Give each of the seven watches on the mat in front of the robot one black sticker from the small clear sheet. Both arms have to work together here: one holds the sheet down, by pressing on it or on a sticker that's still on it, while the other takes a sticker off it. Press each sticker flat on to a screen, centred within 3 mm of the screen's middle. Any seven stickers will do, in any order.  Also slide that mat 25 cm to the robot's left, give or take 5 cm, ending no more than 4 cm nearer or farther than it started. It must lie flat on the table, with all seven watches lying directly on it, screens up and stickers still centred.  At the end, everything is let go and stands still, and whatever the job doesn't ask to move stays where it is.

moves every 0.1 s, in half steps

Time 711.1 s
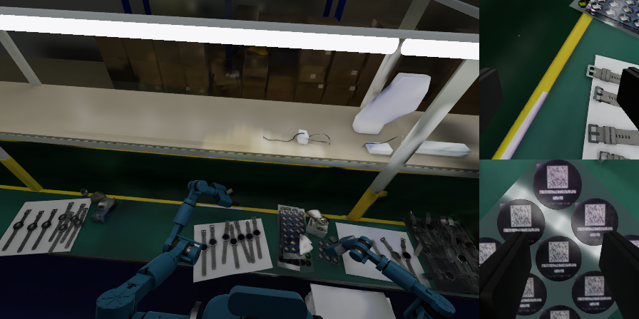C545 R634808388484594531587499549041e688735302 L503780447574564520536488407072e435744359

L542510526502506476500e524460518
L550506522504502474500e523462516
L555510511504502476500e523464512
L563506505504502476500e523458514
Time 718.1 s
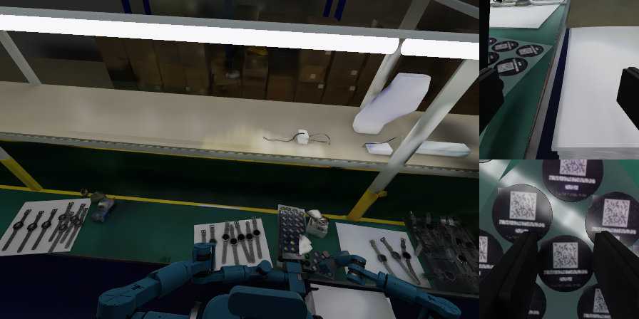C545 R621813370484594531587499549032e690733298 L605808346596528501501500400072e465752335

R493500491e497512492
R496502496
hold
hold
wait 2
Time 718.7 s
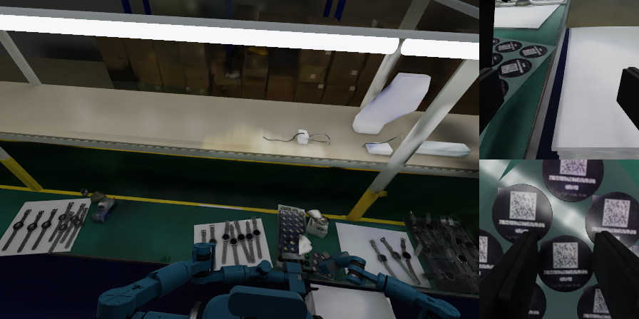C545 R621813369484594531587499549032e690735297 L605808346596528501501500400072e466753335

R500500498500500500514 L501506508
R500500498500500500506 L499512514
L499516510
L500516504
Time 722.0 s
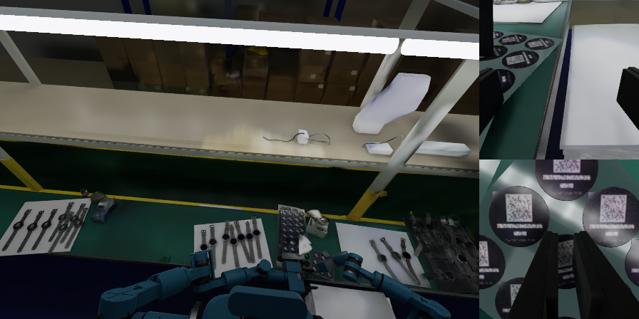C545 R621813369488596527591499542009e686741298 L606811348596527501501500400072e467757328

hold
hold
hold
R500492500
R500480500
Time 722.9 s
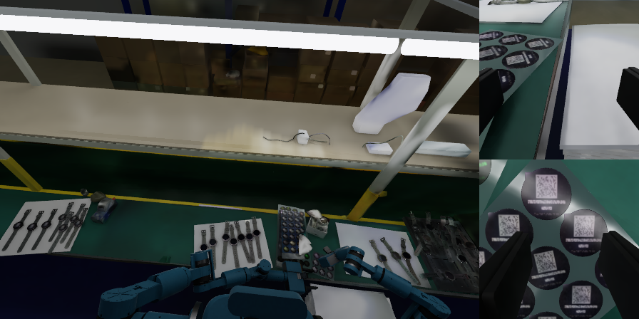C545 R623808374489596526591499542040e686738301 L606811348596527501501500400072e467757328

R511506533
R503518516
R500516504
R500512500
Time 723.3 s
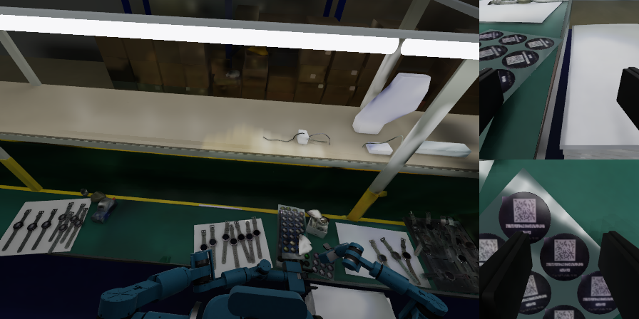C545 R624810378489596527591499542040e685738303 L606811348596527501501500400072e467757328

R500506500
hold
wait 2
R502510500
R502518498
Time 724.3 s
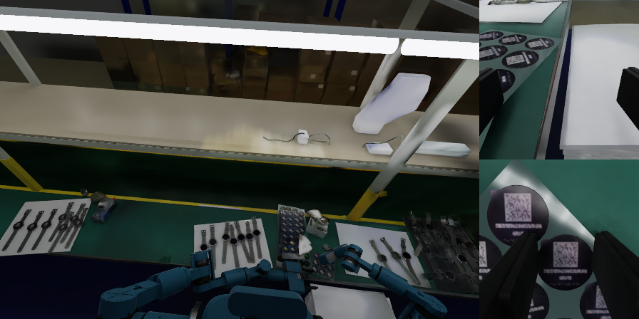C545 R624813378489596527591499542032e685740302 L606811348596527501501500400072e467757328

R500506496500500500492
R502498498500500500492
R502500498500500500492
R500496504
R499490506
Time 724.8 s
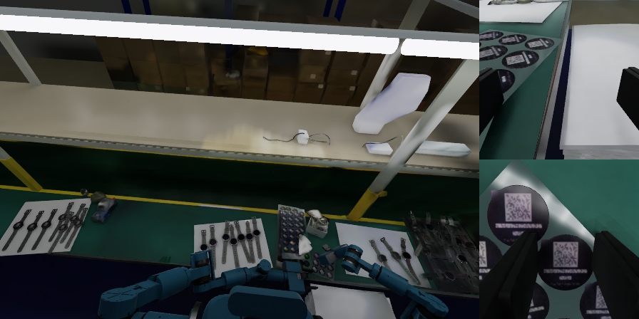C545 R624813378488596527591499542032e685739302 L606811348596527501501500400072e467757328

R498480504
R498474502
R505474508
R511472511
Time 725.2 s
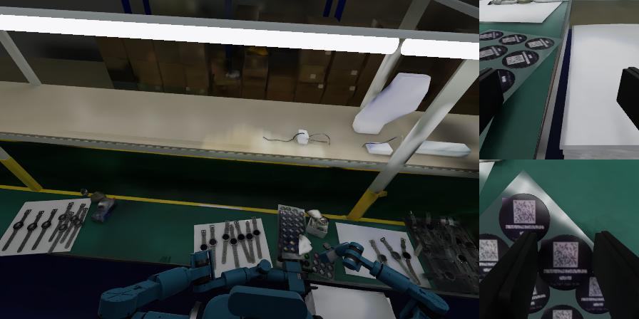C545 R625809378489596526591499542032e685737304 L606811348596527501501500400072e467757328

R509484507
R502496502
hold
hold
R493490509
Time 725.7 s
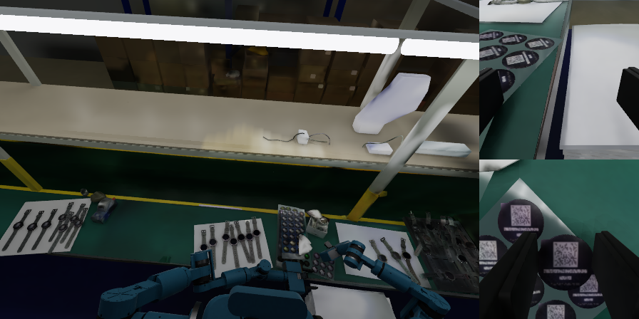C545 R625807379489596527591499542032e685736305 L606811348596527501501500400072e467757328

R488480519
R452480526502498502490
R422484529
R394488531502496504490
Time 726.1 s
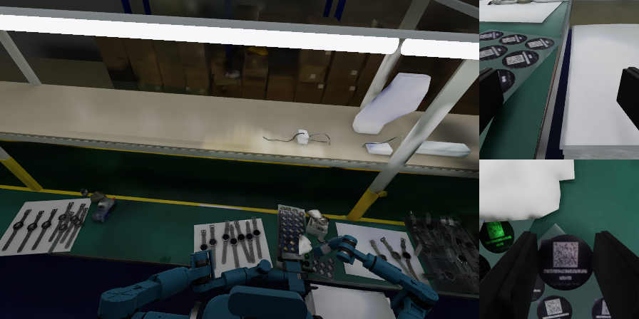C545 R613803385487595528590500543032e678737314 L606811348596527501501500400072e467757328

R377488535504494504490e415538562
R373488535504492502490e403542561
R366490534504492504490
R370490533504494504490
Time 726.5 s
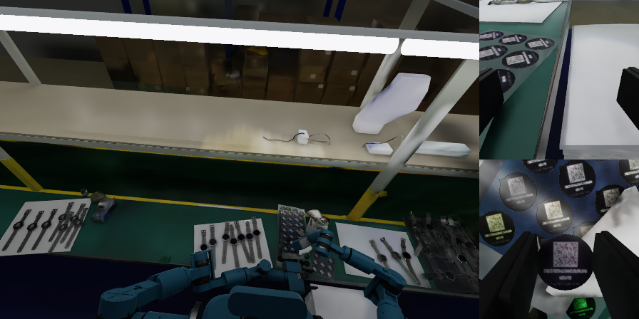C545 R586801393484594530588500547032e658743327 L606811348596527501501500400072e467757328

R373490535504494504490
R371490535506494503490e387524540
R370490533506494501490e378526531
R370492529502494504490
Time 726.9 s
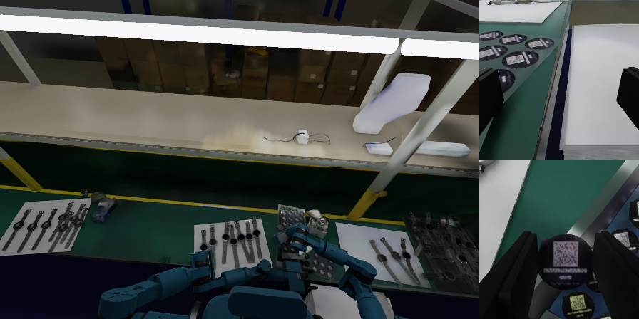C545 R559800401482593533586499550032e635746336 L606811348596527501501500400072e467757328

R374490531502494504490
R396492527504496502490e401500515
R418494521504496502490e416506505
R439508515
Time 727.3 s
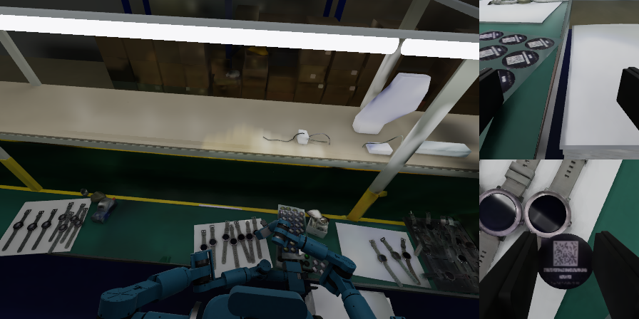C545 R539798406479592534585499553032e617745340 L606811348596527501501500400072e467757328

R461516517
R477522516
R487524515
R493516509
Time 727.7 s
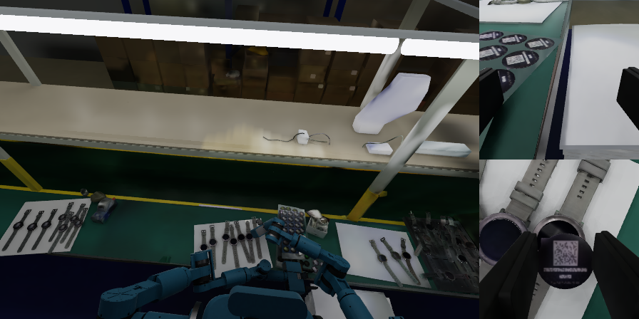C545 R535802410479591535585499553032e611745340 L606811348596527501501500400072e467757328

R494510505
R496508504
R496508504
R498504502
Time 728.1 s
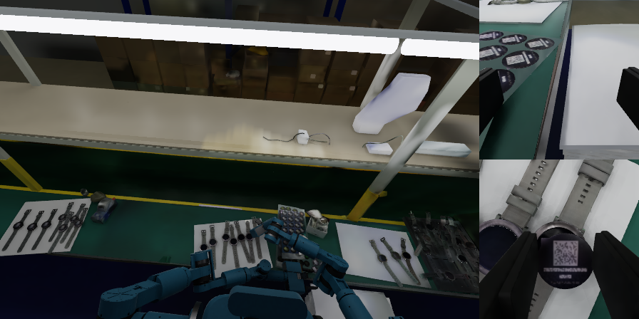C545 R534804412479591535585499553032e609745340 L606811348596527501501500400072e467757328

hold
hold
hold
R496504500500500500509
R494508501
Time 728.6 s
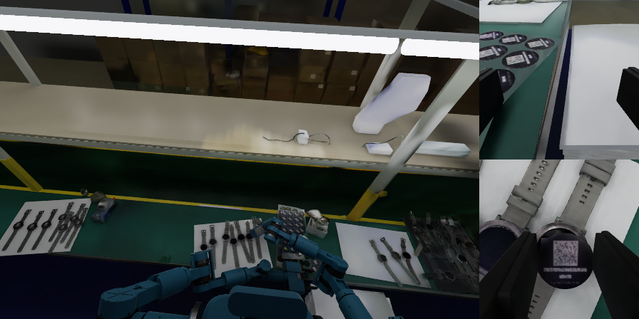C545 R533805412479591535585499553032e609745340 L606811348596527501501500400072e467757328

R492508501
R492508503
R496512500
R500514498
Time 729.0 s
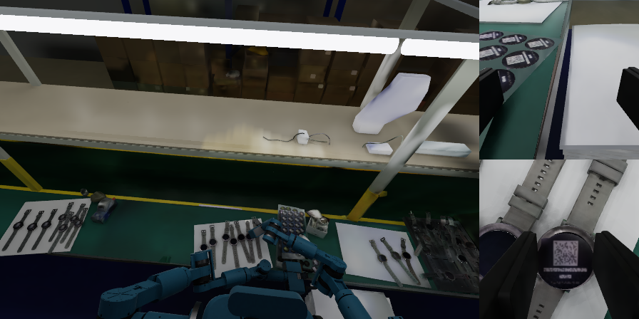C545 R532807412479591535585500553032e608745340 L606811348596527501501500400072e467757328

R500512500
R500512500
R500512500
R502510500e506496503
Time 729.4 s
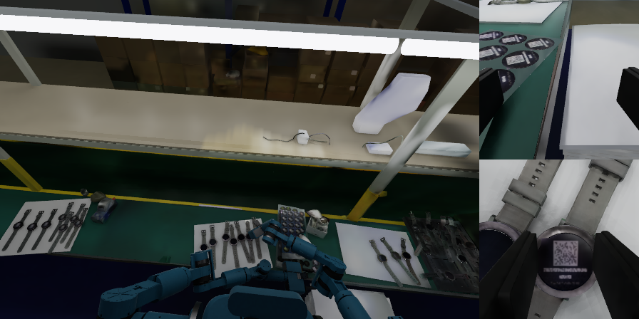C545 R532809412479591535585499553032e607746339 L606811348596527501501500400072e467757328

R502504500500500500514e507494505
R502500502500500500508
hold
hold
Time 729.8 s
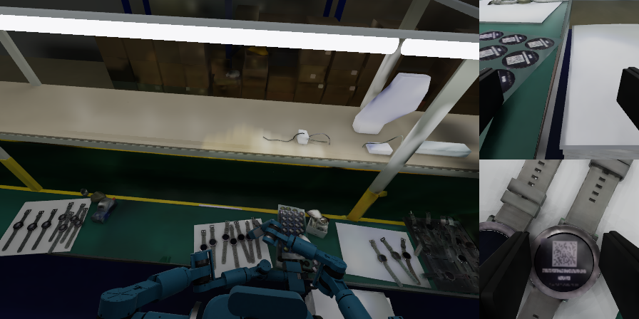C545 R532809412478591535585500553041e608745340 L606811348596527501501500400072e467757328

hold
hold
hold
R500488500
R500474500
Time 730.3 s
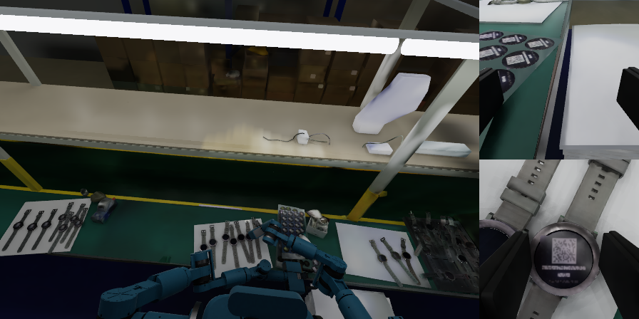C545 R532809411479591534585499553041e608745340 L606811348596527501501500400072e467757328

R500472500
R500470500
R500482500
R500496502
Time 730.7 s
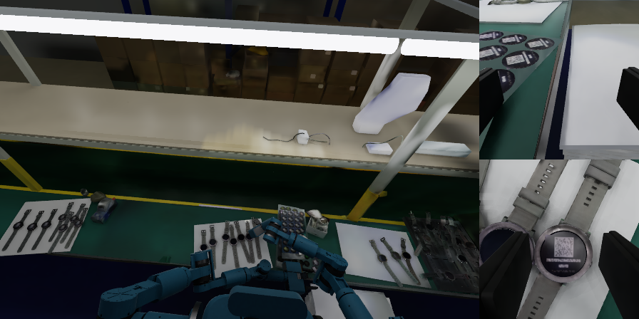C545 R532804411479591535584499554041e609743341 L606811348596527501501500400072e467757328

hold
hold
R512490499
R524478500
R553482487498502498500
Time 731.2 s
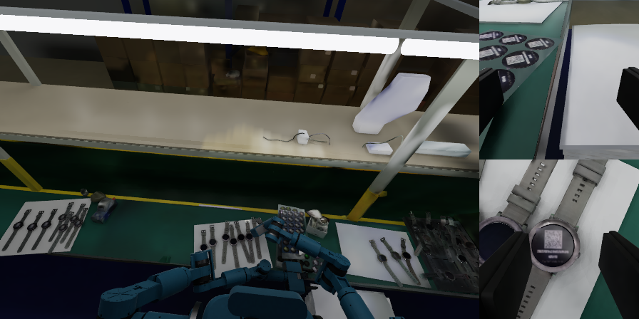C545 R536801411479592534585499553041e613743341 L606811348596527501501500400072e467757328

R580488469
R601494457498504498500
R618504444496506498500e594548452
R621506441496506498500e593548444
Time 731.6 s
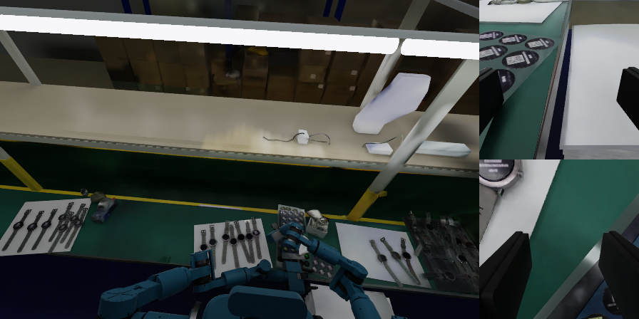C545 R559800400482593532586499551041e632749334 L606811348596527501501500400072e467757328

R617508438496508498500
R621506439496508498500
R621506439494506499500
R621508435496506496500
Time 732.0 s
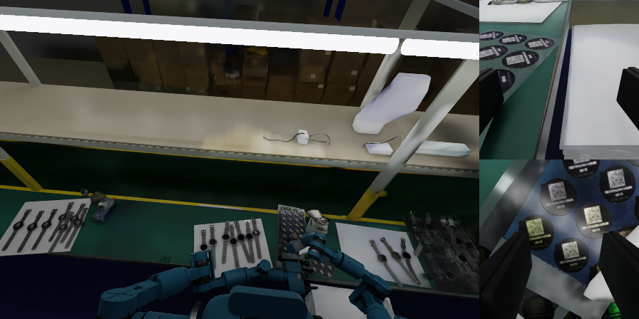C545 R584801386485594530589500546041e653754321 L606811348596527501501500400072e467757328

R616508432496506496500
R614512424496506498500
R607512416496506498500
R591514420496506496500
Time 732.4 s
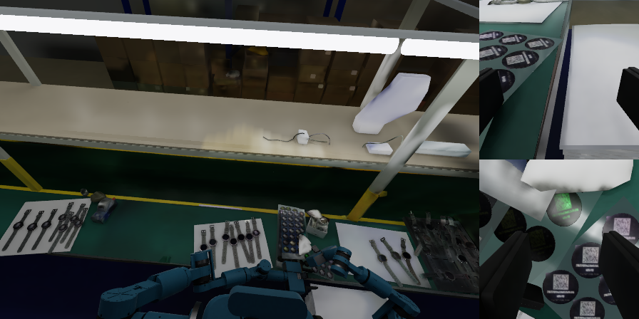C545 R607803369487595528590500543041e671755304 L606811348596527501501500400072e467757328

R574514429e551504415
R550518447498502498500e532508433
R531524465
R517528484
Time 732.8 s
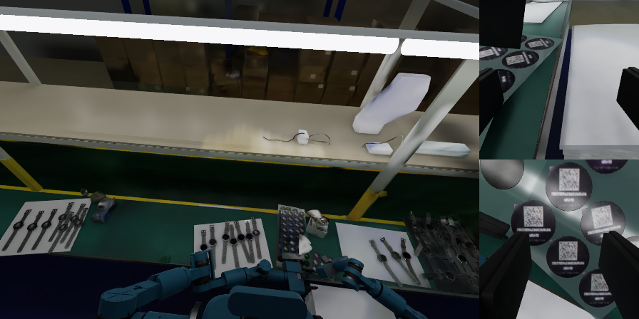C545 R617807360489596527591499542041e678755291 L606811348596527501501500400072e467757328

R507530493
R502522498
R500514500
R500506498
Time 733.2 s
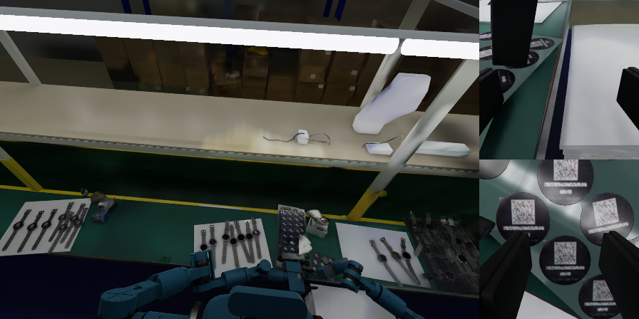C545 R617811360489596527591499541041e678756288 L606811348596527501501500400072e467757328

hold
hold
hold
R500510502
R502518502
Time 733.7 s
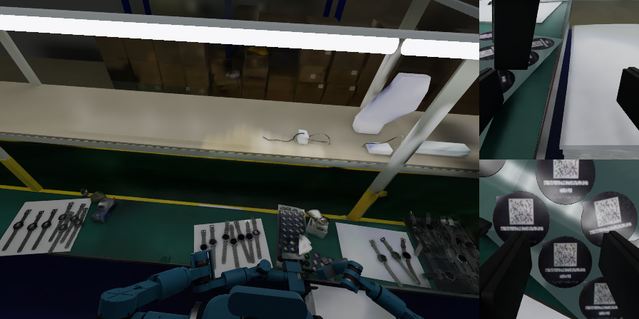C545 R617812360489596527591499541041e678756288 L606811348596527501501500400072e467757328

R502514500
R500510498
R500506500500500500483
R500504500500500500483
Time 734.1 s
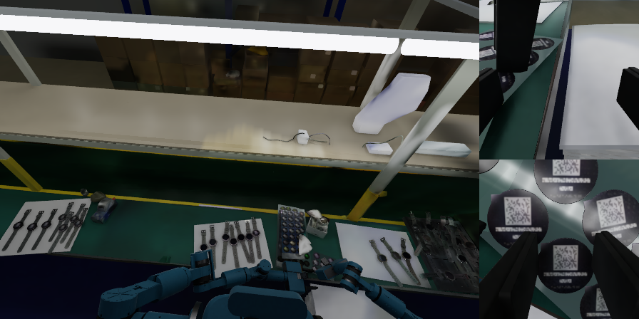C545 R617813360488595528591499542032e678757287 L606811348596527501501500400072e467757328

R500506496498500500492
R499502492498500500492
R500500496498500500492
R500494502
R499488506
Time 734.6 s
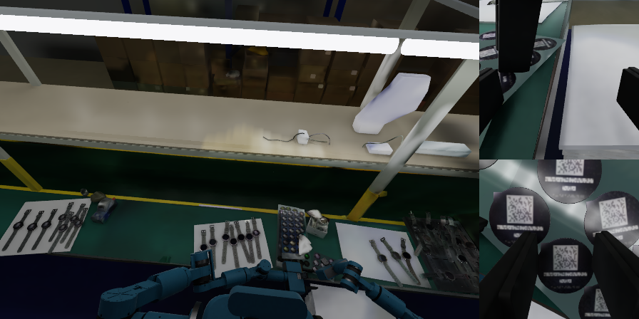C545 R617813359488596526591500542032e678756288 L606811348596527501501500400072e467757328

R499482506
R498476504
R506472503
R512472503
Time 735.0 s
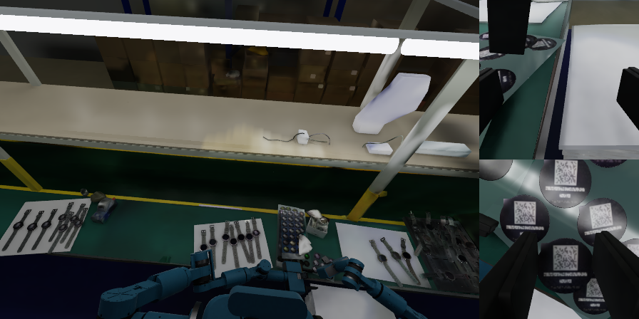C545 R618808360489596526591500542032e679755290 L606811348596527501501500400072e467757328

R510484501
R502496502
hold
hold
R493488511
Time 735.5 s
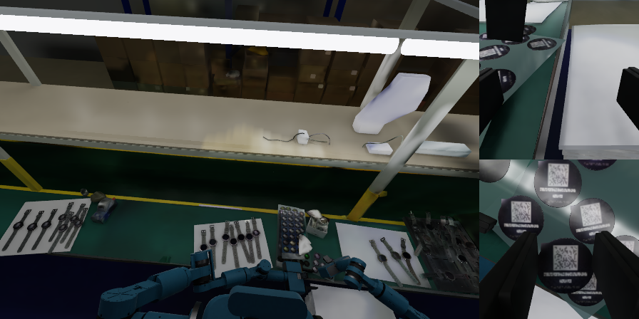C545 R619807360489596526591499542032e679754292 L606811348596527501501500400072e467757328

R488478523 L498504500
R456480548502498502490 L498504500
R427484565504494502490
R402486575504492502490
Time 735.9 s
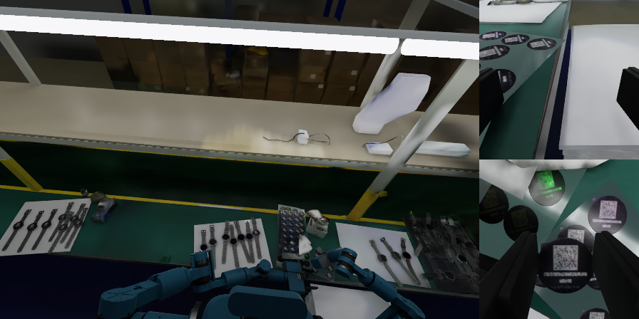C545 R608803371487595527590500544032e670755304 L606811348596527501501500400072e468757328

R389488582504492504490
R380488579504490504490
R378488573504490502490
R373488567504488504490
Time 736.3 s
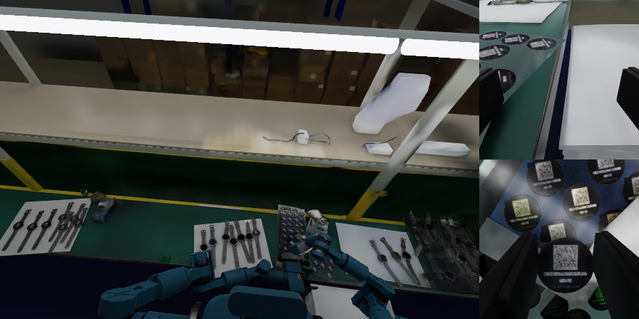C545 R582801388483594529587500550032e651754323 L606811348596527501501500400072e468757328

R371490564504488504490
R370490554504490502490
R366488546504490502490
R362490530504488504490
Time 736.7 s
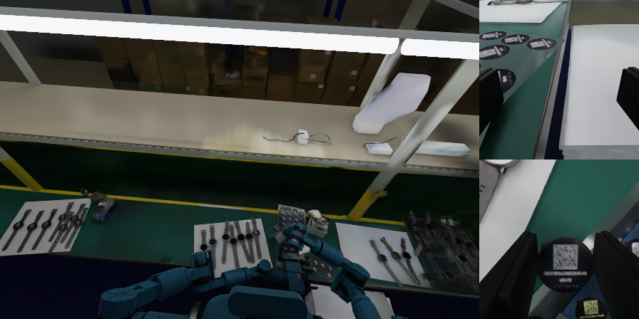C545 R554799399479593530583500556032e629750335 L606811348596527501501500400072e468757328

R357490513504488504490
R376492503504490502490 Le499508490
R391492497504490502490 Le499508490
R422504503502494502490
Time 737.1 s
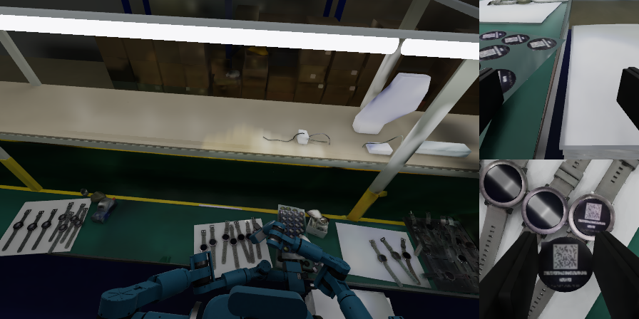C545 R529798401475592531578500562032e611747339 L606811348596527501501501400072e467758326

R448514507
R469522511
R481526514
R491520509e499488508
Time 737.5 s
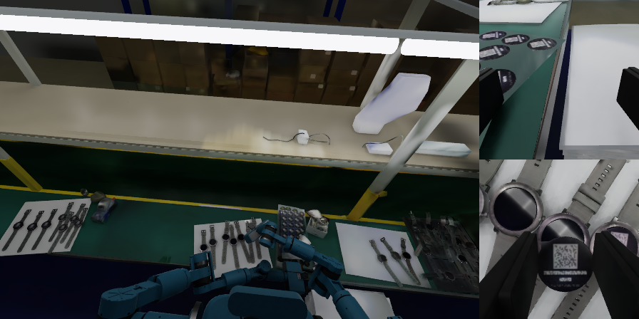C545 R523803403475592531578500563032e604746339 L606811348596527501501501400072e467758326

R494512505e507486509
R499506508
R498506504
R498504502
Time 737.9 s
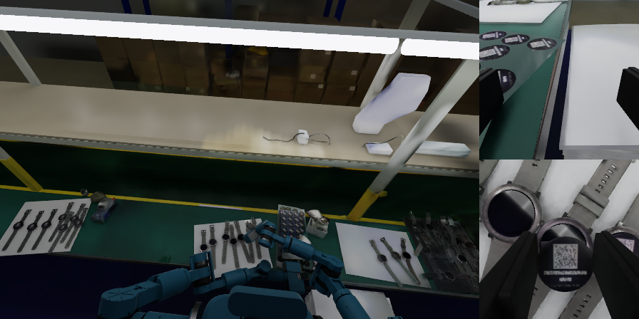C545 R523804404475592532578500562032e604744340 L606811348596527501501501400072e467758326

hold
hold
hold
R496504502500498500509
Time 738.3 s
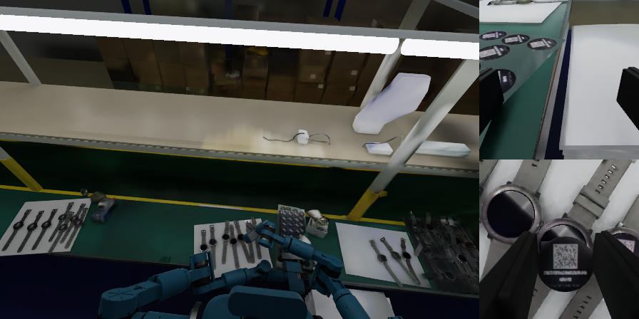C545 R522805405475592531578500563032e604744340 L606811348596527501501501400072e467758326

R493508507
R493508507
R493508507
R496510504
